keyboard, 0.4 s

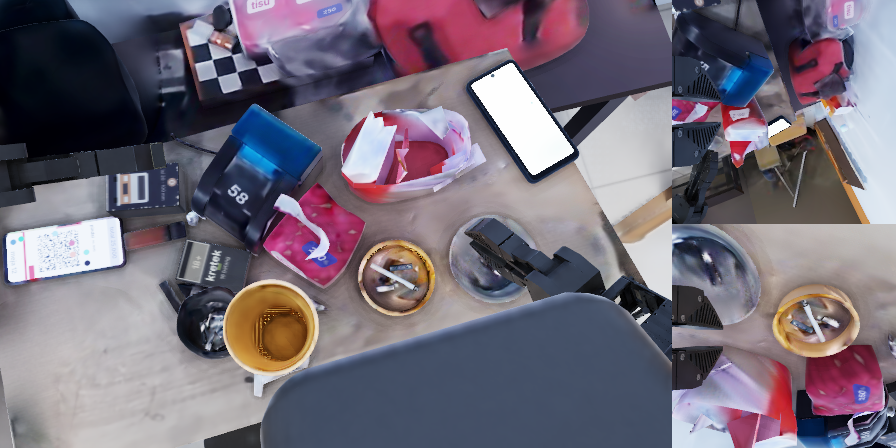R 179 793 173, -44 69 57, -44 -72 53, 16. L -197 661 230, 82 48 30, 56 -79 -25, 20. Camera 862, 0 97 23, 100 0 0

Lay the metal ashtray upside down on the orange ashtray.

R> d69 f1 s40 q13 j2
